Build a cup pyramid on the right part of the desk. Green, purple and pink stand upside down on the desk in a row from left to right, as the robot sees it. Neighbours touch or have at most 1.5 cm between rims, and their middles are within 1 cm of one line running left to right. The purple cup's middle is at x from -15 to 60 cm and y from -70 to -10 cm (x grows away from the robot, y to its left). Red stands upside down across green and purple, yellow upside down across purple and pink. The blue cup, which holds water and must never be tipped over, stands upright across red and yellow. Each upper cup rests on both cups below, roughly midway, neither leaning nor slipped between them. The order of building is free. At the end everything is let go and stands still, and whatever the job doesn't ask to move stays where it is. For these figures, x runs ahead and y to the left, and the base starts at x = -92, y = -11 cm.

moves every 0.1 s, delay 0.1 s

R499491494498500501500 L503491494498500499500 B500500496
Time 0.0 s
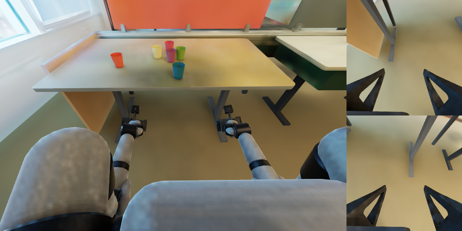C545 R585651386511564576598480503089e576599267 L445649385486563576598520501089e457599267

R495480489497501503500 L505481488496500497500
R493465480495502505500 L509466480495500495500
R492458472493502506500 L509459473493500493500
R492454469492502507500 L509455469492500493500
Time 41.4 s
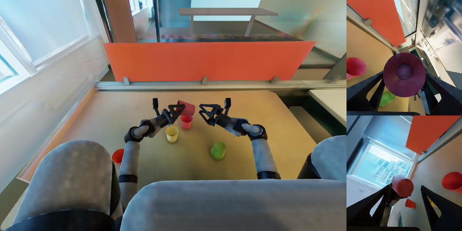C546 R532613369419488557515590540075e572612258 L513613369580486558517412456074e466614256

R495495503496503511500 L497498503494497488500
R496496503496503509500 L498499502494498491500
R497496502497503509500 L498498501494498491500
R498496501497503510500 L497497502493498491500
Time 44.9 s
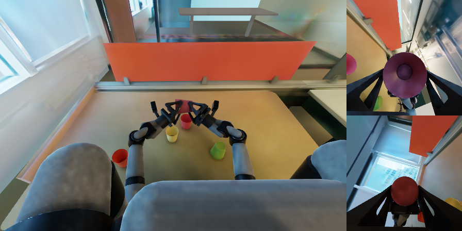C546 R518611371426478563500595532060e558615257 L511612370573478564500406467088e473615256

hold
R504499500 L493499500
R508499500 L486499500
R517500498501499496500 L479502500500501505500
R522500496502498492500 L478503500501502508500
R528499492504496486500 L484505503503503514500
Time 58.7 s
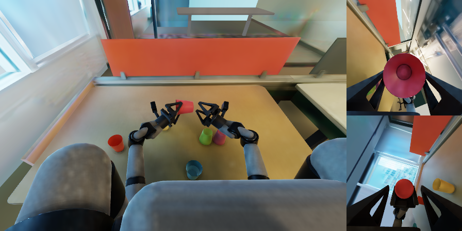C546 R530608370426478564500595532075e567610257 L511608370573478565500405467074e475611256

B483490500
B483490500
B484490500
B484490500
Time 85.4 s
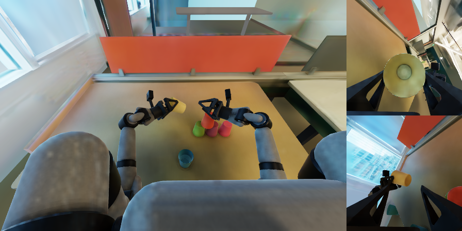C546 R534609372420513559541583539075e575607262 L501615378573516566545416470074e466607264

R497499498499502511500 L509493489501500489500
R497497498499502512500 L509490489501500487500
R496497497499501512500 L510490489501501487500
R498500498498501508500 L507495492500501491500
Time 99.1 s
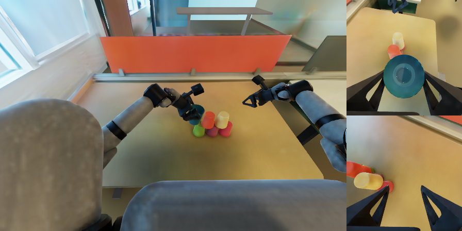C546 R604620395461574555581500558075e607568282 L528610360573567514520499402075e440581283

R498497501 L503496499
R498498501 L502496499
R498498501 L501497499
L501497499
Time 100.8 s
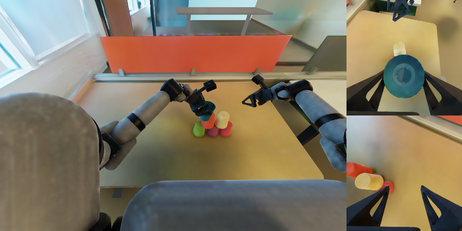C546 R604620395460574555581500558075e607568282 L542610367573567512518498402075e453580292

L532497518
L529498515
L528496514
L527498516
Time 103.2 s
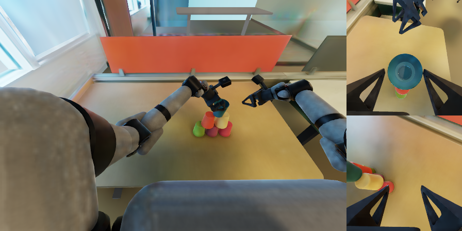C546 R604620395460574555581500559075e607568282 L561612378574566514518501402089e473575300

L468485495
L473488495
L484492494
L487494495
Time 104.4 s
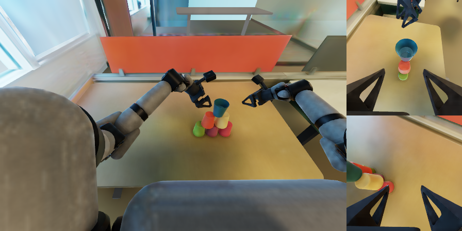C546 R604620395460574555581500559075e607568282 L542604376573566515519501402089e456575296

L494499495
L497499496
L500498495
L501498496
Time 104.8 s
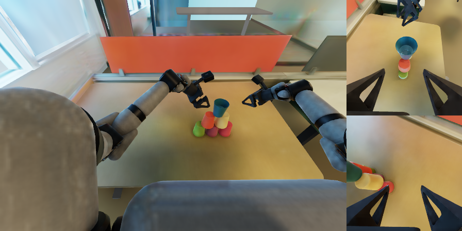C546 R604620395460574555581500559075e607568282 L540604375573567515519501402089e454575296

L501498496
L500498496
L500498497
L500499498
hold
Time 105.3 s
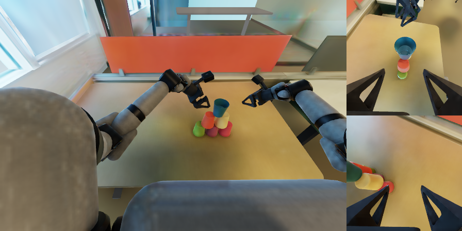C546 R604620395460574555581500559075e607568282 L540604374574566514518500402089e454575295

hold
hold
hold
hold
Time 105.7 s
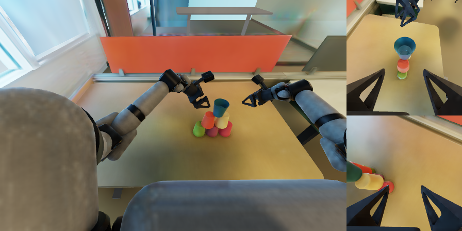C546 R604620395460574555581500559075e607568282 L540604374574566513518500402089e454575295

hold
hold
hold
hold
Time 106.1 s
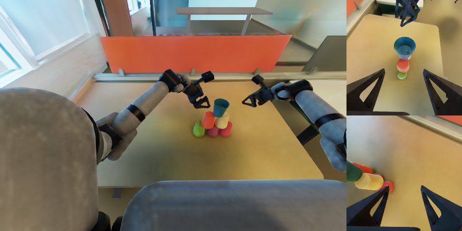C546 R604620395460574555581500559075e607568282 L540604374574566513518500402089e454575295

hold
hold
hold
hold
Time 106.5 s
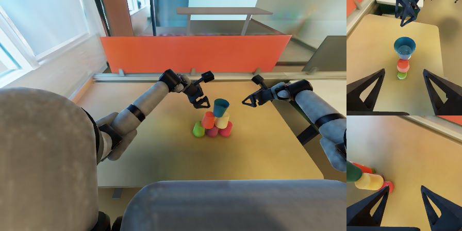C546 R604620395460574555581500559075e607568282 L540604374574566513518500402089e454575295

done
